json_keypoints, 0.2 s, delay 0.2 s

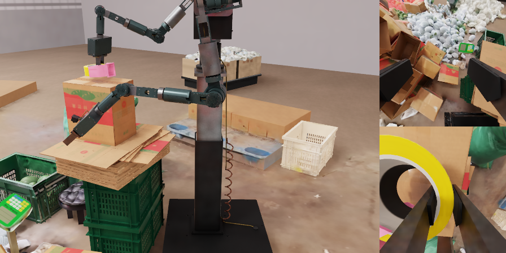R 622 -173 1121, 11 -4 -99, -33 -94 0, 19. L 598 403 954, 75 -1 -67, 1 -100 3, 80. Base. Camera 118 1641 1452, 1 -94 -34, -100 -2 0
{"right": {"points": [609.1, -168.4, 1240.1, 628.4, -154.6, 1120.9, 615.7, -191.1, 1120.8]}, "left": {"points": [508.6, 404.7, 1034.3, 598.5, 353.0, 955.9, 597.7, 452.9, 952.8]}, "base": [0.0, 0.0, 0.000]}

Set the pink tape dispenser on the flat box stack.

{"right": {"points": [548.7, -240.8, 1239.2, 563.5, -235.2, 1119.8, 558.4, -254.6, 1119.9]}, "left": {"points": [508.8, 404.6, 1034.3, 598.7, 352.8, 955.9, 597.9, 452.8, 952.8]}}
